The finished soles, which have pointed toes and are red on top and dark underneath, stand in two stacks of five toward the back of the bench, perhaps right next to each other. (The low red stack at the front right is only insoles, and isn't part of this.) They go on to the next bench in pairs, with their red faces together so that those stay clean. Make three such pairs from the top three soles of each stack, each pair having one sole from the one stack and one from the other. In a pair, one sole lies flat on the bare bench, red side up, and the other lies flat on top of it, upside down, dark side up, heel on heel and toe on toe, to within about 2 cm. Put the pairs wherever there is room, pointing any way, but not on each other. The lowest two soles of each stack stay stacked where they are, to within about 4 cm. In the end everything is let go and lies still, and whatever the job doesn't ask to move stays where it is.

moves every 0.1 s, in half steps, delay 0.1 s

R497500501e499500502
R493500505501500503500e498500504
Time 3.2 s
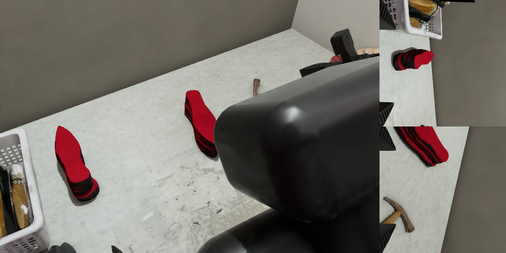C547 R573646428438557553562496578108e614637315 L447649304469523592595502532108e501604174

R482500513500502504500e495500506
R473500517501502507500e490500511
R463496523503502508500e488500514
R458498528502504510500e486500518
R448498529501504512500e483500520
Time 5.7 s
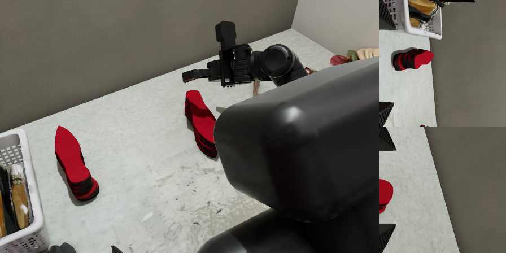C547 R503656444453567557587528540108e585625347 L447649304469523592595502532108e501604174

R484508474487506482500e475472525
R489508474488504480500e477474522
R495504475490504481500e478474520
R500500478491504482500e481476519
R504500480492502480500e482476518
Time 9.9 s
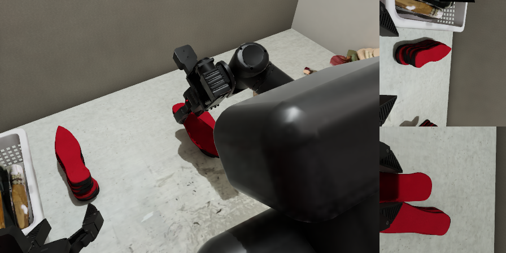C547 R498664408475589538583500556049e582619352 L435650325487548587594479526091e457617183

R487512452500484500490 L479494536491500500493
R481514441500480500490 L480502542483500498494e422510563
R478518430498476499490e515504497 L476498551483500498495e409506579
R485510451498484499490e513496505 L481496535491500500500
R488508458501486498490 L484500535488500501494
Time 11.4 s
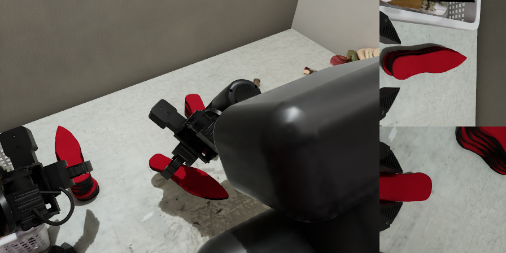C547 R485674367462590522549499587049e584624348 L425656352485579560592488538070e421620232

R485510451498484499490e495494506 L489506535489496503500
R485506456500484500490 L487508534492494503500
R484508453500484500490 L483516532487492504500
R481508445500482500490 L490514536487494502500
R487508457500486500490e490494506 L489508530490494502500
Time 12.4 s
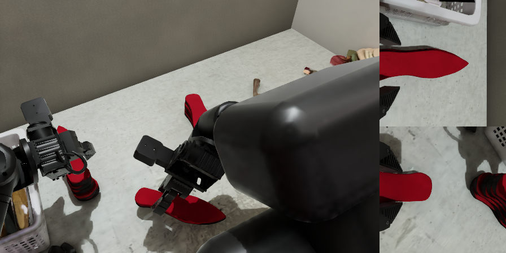C547 R479679346459590511527500596049e580623348 L421662366479588543588498548068e423620257

R494500486500494500490e497490510 L491502509
R494500486500494500490e498488512 L493502510497496501500
R494500490 L494502508
R495500488500496500490 L495502509
R496498491 L493500505e492488503
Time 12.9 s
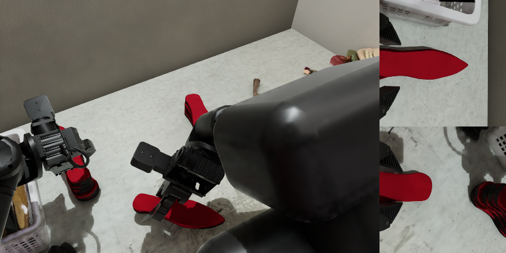C547 R478680342459591510523500597049e579622349 L420664368477588541587499550068e423619260

R496496498 L495498502e491488500
R497496501 L492496498
L496496500
L497496501
L496496500
L496496500
hold
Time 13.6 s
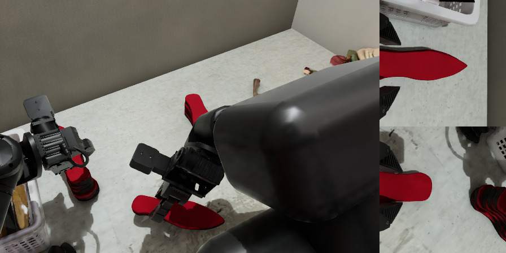C547 R478680342459591509522500598049e579622349 L420664368477588541587499550068e422617260

hold
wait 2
R500518500 L495518504499498502500
R500534500 L494536508
R504546497 L502546505
R505546498 L503548499
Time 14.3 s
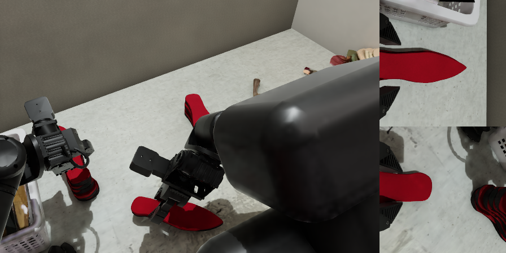C547 R477683342458590509522500598049e579623348 L418667369475588541586500551068e422618261

R505528498500500500517 L504530497499500497460
R505512498500500500517 L504514497499500497460
R503504499500500500515 L503504499498498499460
R503504499498500499507 L501504498498498499460
R503504499 L500504500500500500460
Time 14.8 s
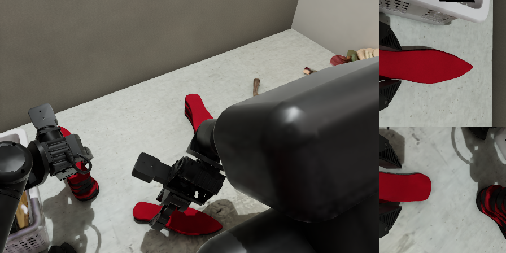C547 R477687342458590509521500598064e580624347 L419671369476588540586500551049e423619261

R504504502 L500504500500500500460
L501504498
L501504498
R500474500507496504500 L501486498499502497490
R499446502511492508500 L501470498501502494490
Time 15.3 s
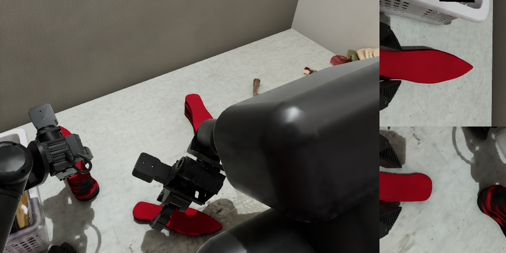C547 R478687342458590510521500598064e581624348 L419671369477588540586499551049e423619261

R499426502517484516500 L504444500503504486490
R503422511523480521500 L507424499505506482490
R510438512526478523500 L515432497507506479490
R512456511526478523500 L530452491508506477490
R517468507526478520505 L541466486507508474490
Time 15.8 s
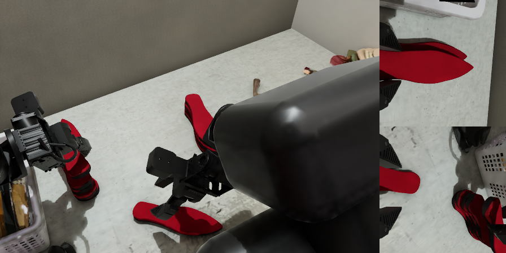C547 R478671344442579518507483598064e591619351 L424660367493590543587484547049e420615260

R520470506526478520505 L546472481505508473490
R520470506526478520505 L545474483505508473490
R520472506524478519500 L547474484507508474490
R520472506524478519500 L546474481507508474490
R521472507526478518500 L547474479505508473490
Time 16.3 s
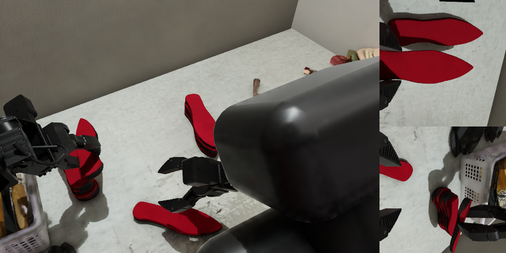C547 R481662347424561521494461592070e610610353 L436653363519587546583461540049e419615254

R522476505525478517500 L546476481505508473490
R521476507524478519500 L548476482507508474490
R521476511524480519505 L546474481507508474490
R520480513525480517505 L547474479505510473490
R519476512525480517506 L546474481505510473490
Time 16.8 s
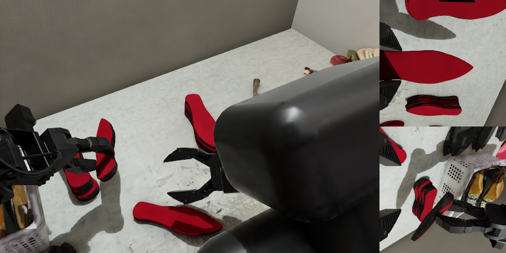C547 R485654349410540516487438578072e625601350 L449648358543577547573440532049e419617249

R519476515525480517500 L546476481506508471490
R519476515526480520500 L546476481506508471490
R518476516526480520500 L547476479505508473490e502506483
R518476516524480519500 L550474481505508473490e504506484
R518472518526480520500 L549476480505508473490
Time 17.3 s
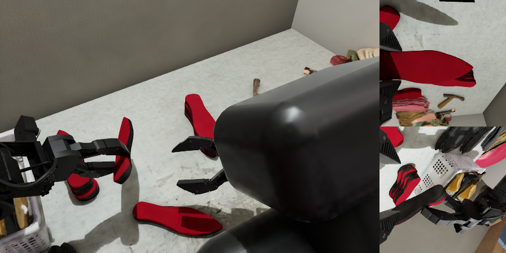C547 R489646351402519504487420558076e630596349 L461642353564561546558422524049e420619246

R517472520526480518505 L550476479506508471490
R515470519526480518505 L550472481506508471490
R511466517527480521506 L549472480506510471490
R511468517526480523500 L549472480506510471490
R511466517525480522500 L549470480506508471490
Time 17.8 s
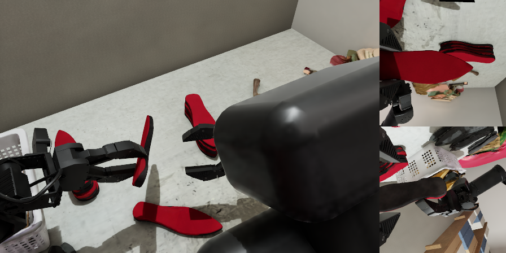C547 R494638354401501487494407536081e628596351 L474636347581541543538409516049e423623243

R511466517526480520500 L549464480506508471490
R511466517526480520500 L549460480505508473490e508510493
R510468516526480520500 L546460481507508474490e506508492
R506472514523484517500 L536470483504506480490
R505476512518486514500 L530478486503506486490
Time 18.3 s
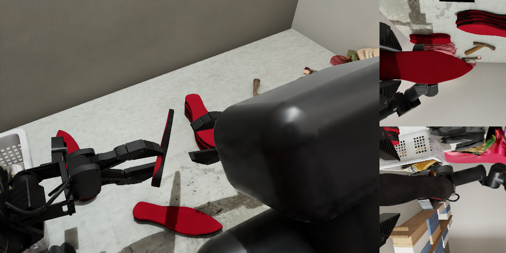C547 R498631356406488468507401515083e621597355 L485628343590519539516402511049e426627242

R503484506509492509500 L517482493502504492490
R497494505 L506488497
L501492498
L500494500
L500494500
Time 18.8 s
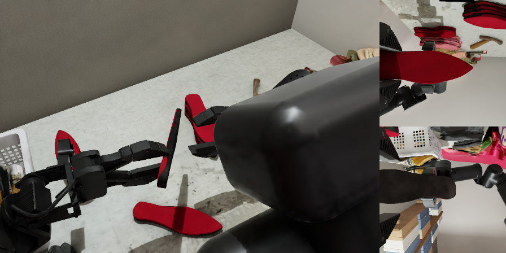C547 R498628358408486463512401509083e618597357 L488627341592515537512401510049e427628242

L500494500
L500494500
L500494500
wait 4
R482496500
R464494499501500498500
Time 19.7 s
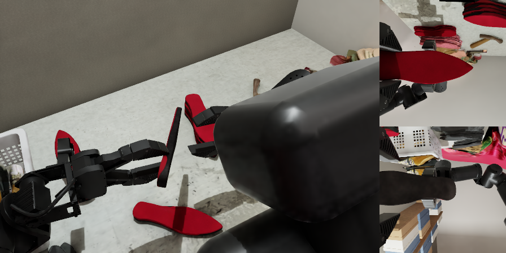C547 R498628358408486463512401509083e617597357 L488626341592514537512401510049e427628242

R456492502
R459494505
R476498503500502500460
R492498503500502500460
R500500500500500500460
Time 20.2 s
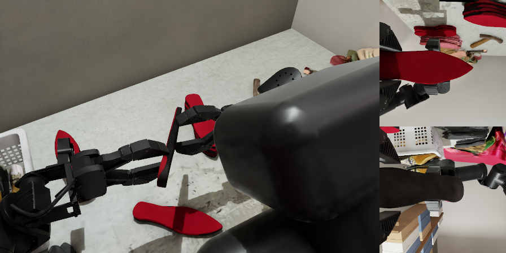C547 R489627358408486463511401509068e612598359 L488626341592514537512401510049e427628242

R502500501500500500460
R502500501500500500460
R500500500500500500460
L500502500500500500518
L500502500500500500518
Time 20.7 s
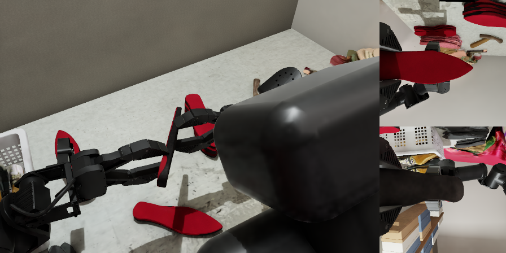C547 R489627358408486463511401509059e612598359 L488626341592514537511401510049e427628242

L500502500500500500516
L502502501500500500507
hold
Le495494497
Le493494496
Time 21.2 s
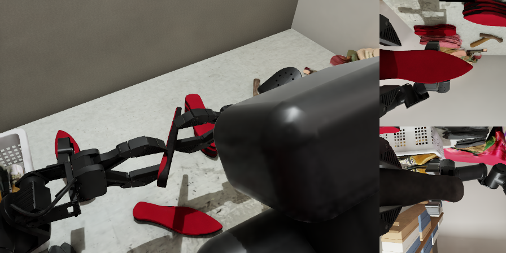C547 R489627358408486463511401508059e613598359 L488625342592514537511401509065e427628242

hold
R514504498493504496490 L484500501500498504500
R531506496487510491490 L467498503499498506500
R532520490481516485490 L443498509498496512500
R524528483477518483490 L432504514498494517500
